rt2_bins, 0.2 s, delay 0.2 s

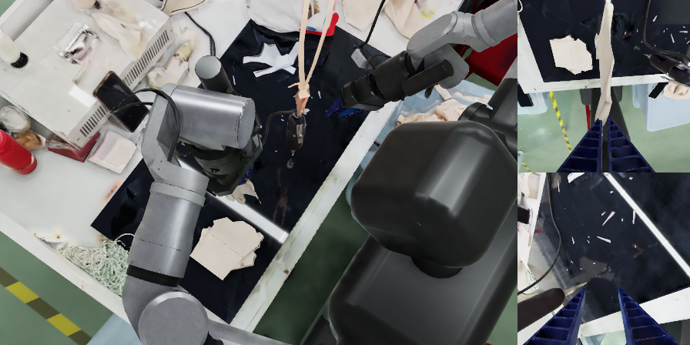R 274 -292 92, 50 37 -79, -54 -57 -61, 45. L 319 12 336, -11 -8 -99, 0 -100 8, 8. Camera 157 207 1226, 16 -23 -96, -83 -56 0

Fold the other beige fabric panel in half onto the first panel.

0 128 128 128 128 128 128 144 128 128 128 128 149 143 255
